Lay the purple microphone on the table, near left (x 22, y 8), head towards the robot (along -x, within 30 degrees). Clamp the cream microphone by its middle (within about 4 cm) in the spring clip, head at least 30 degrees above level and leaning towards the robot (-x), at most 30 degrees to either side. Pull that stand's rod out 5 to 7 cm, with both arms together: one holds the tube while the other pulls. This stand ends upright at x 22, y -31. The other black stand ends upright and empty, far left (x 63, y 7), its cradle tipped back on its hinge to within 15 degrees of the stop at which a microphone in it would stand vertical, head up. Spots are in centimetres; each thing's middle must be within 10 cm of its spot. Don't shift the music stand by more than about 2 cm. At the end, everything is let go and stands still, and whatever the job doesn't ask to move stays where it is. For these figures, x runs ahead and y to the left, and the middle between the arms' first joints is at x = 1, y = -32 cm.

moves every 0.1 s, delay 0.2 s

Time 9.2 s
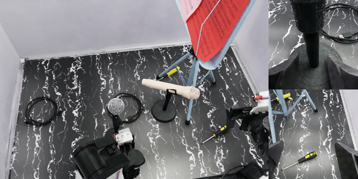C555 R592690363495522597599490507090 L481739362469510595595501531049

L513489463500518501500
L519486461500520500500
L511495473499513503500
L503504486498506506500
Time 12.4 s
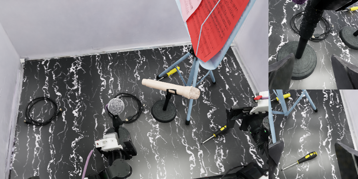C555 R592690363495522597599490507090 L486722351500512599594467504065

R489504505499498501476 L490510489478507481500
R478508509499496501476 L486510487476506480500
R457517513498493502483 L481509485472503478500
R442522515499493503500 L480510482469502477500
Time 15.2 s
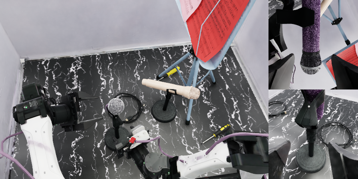C555 R488705347447498585585496553066 L469677356571553547480451585065

R496491497 L503496499500501497500
R498495498 L502498500
R499498499
hold
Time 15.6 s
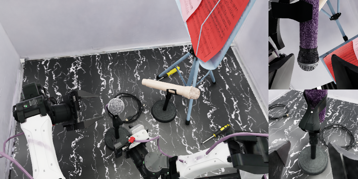C555 R487702346447497585585497553066 L470675356574549547477453585065

hold
hold
hold
hold
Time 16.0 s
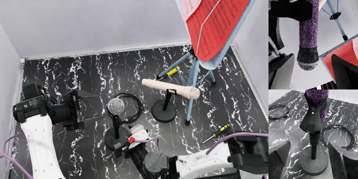C555 R486702346447497585585497553066 L470675356574548546477453585065

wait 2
R495500511500506500494 L512506504501507501494
R489501522500511500494 L524511507501514502494
R485502531500515500500 L534515511501519503500
R488509536500517497500 L534517514503520504500
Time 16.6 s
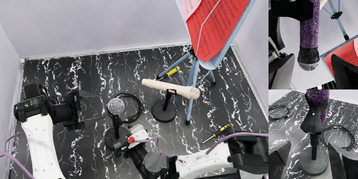C555 R485701346447496585585498553063 L472676356576548543480454586062

R495511536500514496500 L528516514505513504500
R498507533500509497500 L522515513507507504500
R501503524500505498500 L512511508506502504500
R501500517 L504511505503500503500
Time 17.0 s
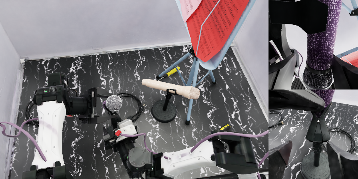C555 R479702353458496591591498542060 L484680359583549527498455589060

R501499512500502501490 L500509501501499503460
R500499511500501501490 L499509499500499503460
R500499510500501502492 L499509498499499503460
R499499510 L499510496498499503460
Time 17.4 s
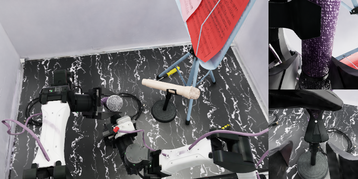C555 R480702356460497592592496539055 L486680362583548528499451587046

R499499509 L499510496498500503460
R499498508 L499510496498500503460
R499497506500500502492 L499509496497500502490
R499495503500500502492 L499509496497500502490
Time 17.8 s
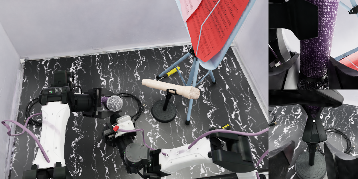C555 R480703357461497592592495539050 L486680362583548529499449586044

R498495501500499503494 L499508496496500501490
R497495499500499503500 L500508496495500501490
R497495499500499503500 L500507496495500500490
R497495499501499503500 L500507496495500500490
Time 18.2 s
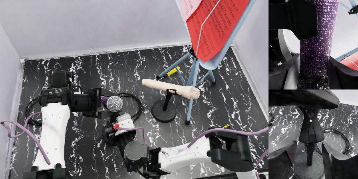C555 R480704358462498593593495538043 L486680362582548531500447585044

R497495499501499502491 L500507496495500500490
R497495499501499503491 L500507496494500500490
R497495498500498502493 L500507496494500500490
R497494497500498503500 L501507495493500499490
R497494497500498502500 L501507495493500499490
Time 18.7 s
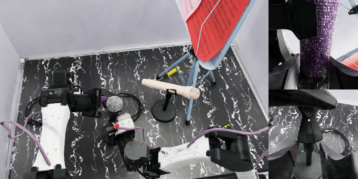C555 R480704359463498593593495537035 L486680362582548531500446584044

R497494497 L501507495493500499490
R497495497500498502489 L501507495493500499490
R497495497500498502489 L501507495493500499490
R497495497500498502491 L501507495493500499490
R499495498 L501506495492500499490
R499495498 L501506495492500498490
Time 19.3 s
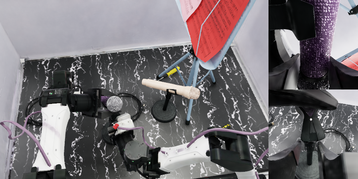C555 R480704359462498593592495538027 L486681362581549532501444583044

R499495498 L501506495492500498490
R499495498500499502474 L502503495493500497490
R499495498500499502474 L503500494493501496490
R500496499500500502483 L506495496490501494490
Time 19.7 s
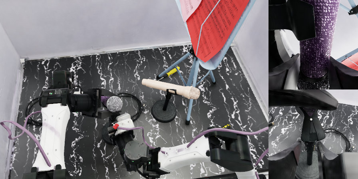C555 R480704359462498592592495538022 L486681362581549532501444583044

R503496500501502501489 L509491499487501492490
R503496500501502501489 L510483495487501492490
R503496500501502501489 L511476491488501492490
R503496500 L512465485490502493490
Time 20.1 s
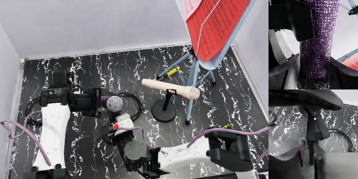C555 R479704358460497592592496540013 L486681363581549531501446584044

R503496500 L513455481492502493490
R503497501 L512447484494501492490
R503500502 L509446490495499492490
R504504503499502497490 L503446504495495492490
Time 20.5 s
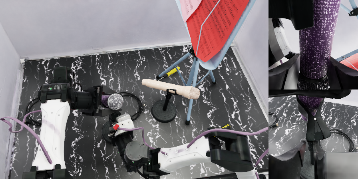C555 R479702358460496591592498540013 L487676361580553529501451587044

R506508503499503495490 L498446517496492493490
R507512503499503494490 L498455516499493493490
R507513503499503494490 L499464513503495494490
R506513501499502494490 L500471507506497494490
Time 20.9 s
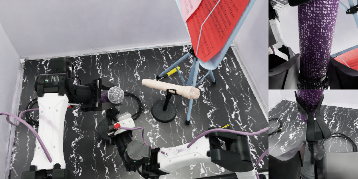C555 R478699358460493591591501541013 L487668362579556527496461592044

R505512500499501494490 L501471506507498494490
R504511500499501495490 L501471505508499493490
R504509500499501496490 L502470505508499493490
R503506500 L502472504509500493490
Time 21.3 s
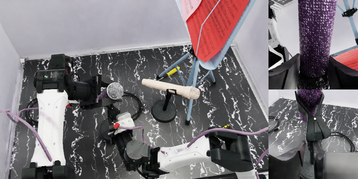C555 R478701358460495592592499539013 L486667363577557528494463593044

R501502499 L503477503508501494490
L503485502506502494490
L502491501504502496490
R499499499 L500496501503501498490
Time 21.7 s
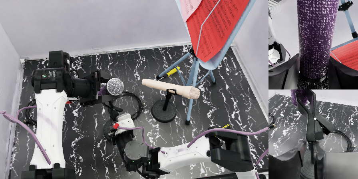C555 R480703359462497593593497538013 L487661364579553531492460591043

L498500502
L497503502
L497504502
L498504501
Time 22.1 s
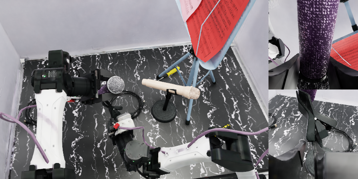C555 R479702358461497592592497538013 L488659364582549530491458590043

L498504501
L499504500
L499504500
L499504500
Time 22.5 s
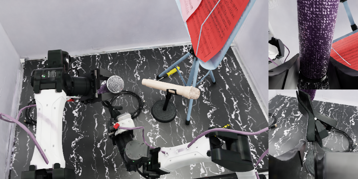C555 R479702358461497592592497539013 L487659364582549531491457590043

L499504500
L499504500
L499503500
L500502499
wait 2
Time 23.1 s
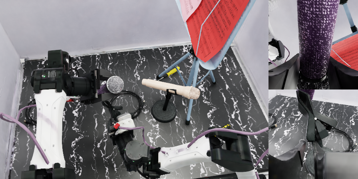C555 R479702358461496592592498539013 L487659364581550531491458590043

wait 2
L499495502500499500490
L498491505500497500490
L494478512499493499490
L490465518499488499490
L470475524502485505490
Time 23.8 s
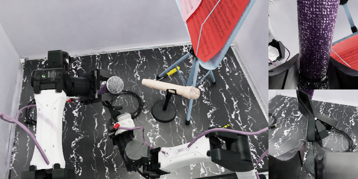C555 R479702358461496592592497539013 L487659364580550532491457590043

L452497527502484512490
L441532518502490519490
L440554508503497525490
R500500500500500500514 L448568492503507528490
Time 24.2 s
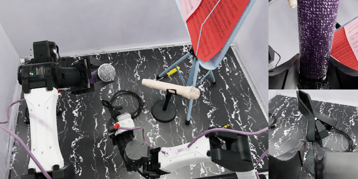C555 R479702358461496592592497539013 L477650370572551547482448584043

L453573482503513529490
R499500500500500500506 L458571472505518529490
R499500500499499502495 L461567465506522529490
R499500500499499503500 L465564458507525528490
